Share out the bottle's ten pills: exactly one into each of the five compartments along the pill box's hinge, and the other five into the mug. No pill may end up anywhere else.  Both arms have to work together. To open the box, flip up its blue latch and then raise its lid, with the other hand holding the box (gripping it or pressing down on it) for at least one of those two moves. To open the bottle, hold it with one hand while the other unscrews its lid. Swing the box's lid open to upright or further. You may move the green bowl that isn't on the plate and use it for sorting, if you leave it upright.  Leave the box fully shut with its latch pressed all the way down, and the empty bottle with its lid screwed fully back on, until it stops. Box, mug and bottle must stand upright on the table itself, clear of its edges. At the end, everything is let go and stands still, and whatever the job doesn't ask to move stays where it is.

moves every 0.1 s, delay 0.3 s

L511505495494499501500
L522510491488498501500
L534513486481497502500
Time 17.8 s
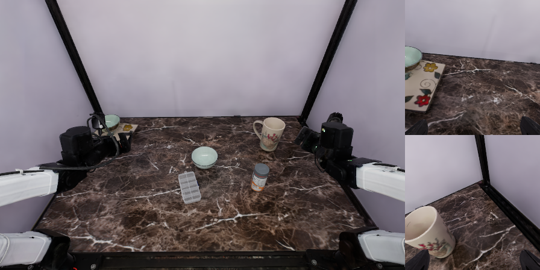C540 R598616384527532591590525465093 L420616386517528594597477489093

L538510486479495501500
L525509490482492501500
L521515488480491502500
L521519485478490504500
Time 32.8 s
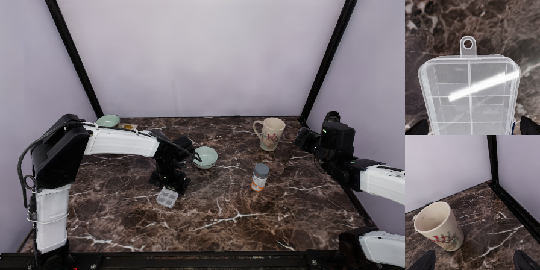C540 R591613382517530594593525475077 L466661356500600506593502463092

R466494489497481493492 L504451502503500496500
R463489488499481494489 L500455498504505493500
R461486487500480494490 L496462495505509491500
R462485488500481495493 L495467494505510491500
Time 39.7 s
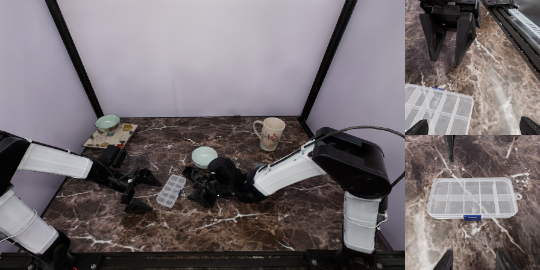C540 R484653349425560529537502593045 L457647341589544486485498401092

R484515505501500503500 L510521502
R481520507501500503500 L510527500500497501500
R481519505501499504500 L506526500499497502500
R480514505502499505500 L503523501500497502500
R485505503502499505500 L499521500498496504500
R489500501502499504500 L495522496496495507500
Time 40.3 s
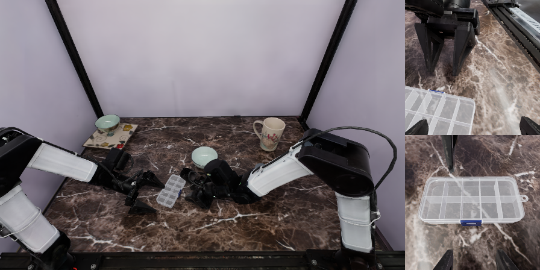C540 R481658350426561528537502593045 L460650341589543486485499401092

R493498499501499503500 L492523493493495510500
R494499498 L491524491491495511500
R494503498 L490524489490495512500
R493505498 L489525488489495512500
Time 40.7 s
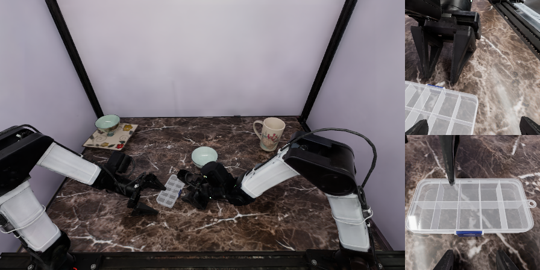C540 R478661352425559529537501593045 L460654342589544488487498401092

R493506498 L489526487488494513500
R493505498 L489525488489495512500
R492503499 L489525488489495512500
R491502500 L489524487489495512500
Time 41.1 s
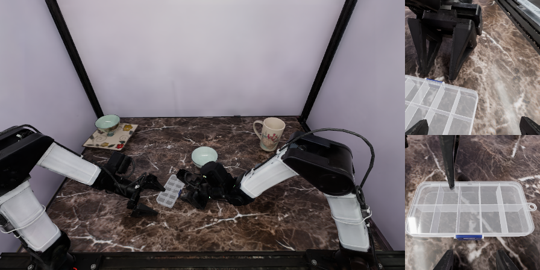C540 R477661352424558529537501593045 L459655342588546488489497401092

R490501500 L489525487489495512500
R493501499 L489524487489495512500
R496502497 L489524487489495512500
R497501497499500500474 L489524487489495512500
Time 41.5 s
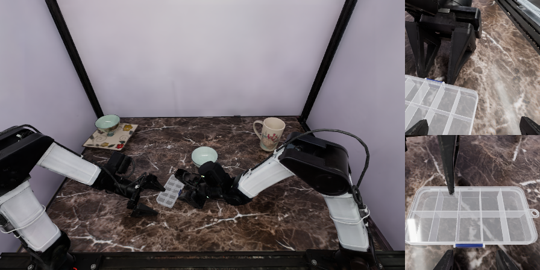C540 R475661353423557529536501593045 L459655342588546488489497401092

R497501497500500500474 L489524487489495512500
R497501497500500500483 L489524487489495512500
R498501500500501500495 L489524487489495512500
R498501500500501500495 L489524487489495512500
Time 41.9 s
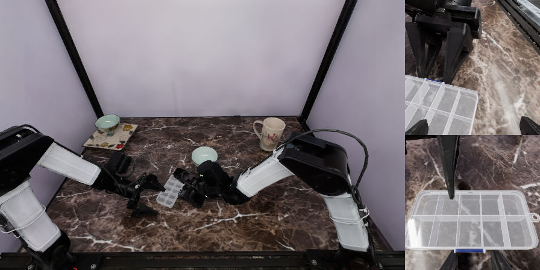C540 R474660353423557528536502593030 L459655342588546489489497401092

R498501500500501500495 L489524487489495512500
R498501500500501500505 L489524487490496512500
R498501500 L489524487490496512500
R498501500 L489524487490496512500
R498501500 L489524487490496512500
R498501500 L489524487490496512500
R498501500 L489524487490496512500
R498501500 L489524487490496512500
R498501500 L489524487490496512500
R502505498498500496500 L489524487490496512500
R506508496496500491500 L489524487489496512500
R510512494494500487500 L489524487490496512500
R515516492493500483500 L489524487489496512500
R517515492492500481500 L489524486489496512500
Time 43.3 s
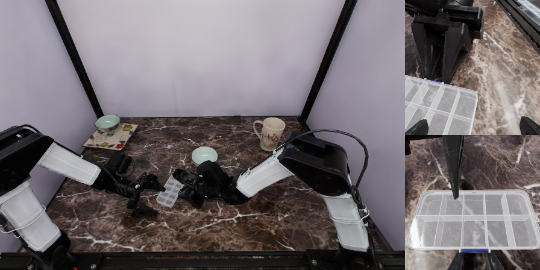C540 R474660352423558528535502594024 L459655342588546489489496401092

R518513491491500479500 L489524486489496511500
R518513491491500477500 L489524486489496511500
R519512491490500476500 L489524486489496511500
R519511491490500476500 L489524486489496511500
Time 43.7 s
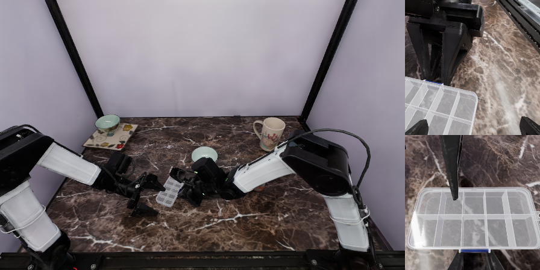C540 R473660353429565526535502593024 L459655342588546489489496401092

R520511491490500476500 L489524486489496512500
R520511491491500477500 L489525487489496512500
R520510491491500477500 L489525487489496512500
R521509491491500476500 L489524487490496512500
